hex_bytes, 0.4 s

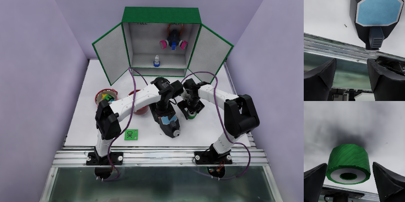R 248 816 362, -1 100 0, 87 1 50, 81. L 60 696 282, 1 100 1, 94 -1 35, 57. Camera 850, 0 87 49, 100 0 0

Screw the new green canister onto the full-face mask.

80080580580180580982B8008008008008008004A6
